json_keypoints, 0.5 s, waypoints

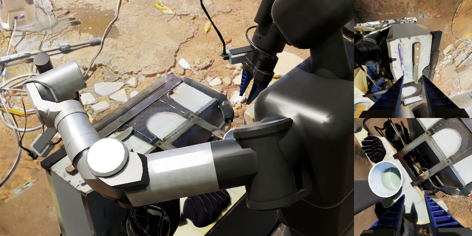R 295 -135 156, 10 41 -90, 88 -46 -12, 44. L 509 284 127, 21 -21 -96, 98 1 21, 44. Camera -329 793 1063, 51 -54 -67, -72 -69 0
{"right": {"points": [283.3, -184.5, 264.3, 266.9, -119.9, 159.5, 323.3, -149.7, 152.0]}, "left": {"points": [484.2, 309.0, 241.7, 540.6, 284.6, 133.8, 478.2, 283.9, 120.2]}}

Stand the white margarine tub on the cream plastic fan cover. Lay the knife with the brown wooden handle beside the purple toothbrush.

{"right": {"points": [284.0, -185.3, 264.0, 267.3, -120.7, 159.2, 323.9, -150.9, 151.5]}, "left": {"points": [482.6, 309.1, 240.8, 539.3, 284.5, 133.0, 475.8, 283.9, 119.3]}}
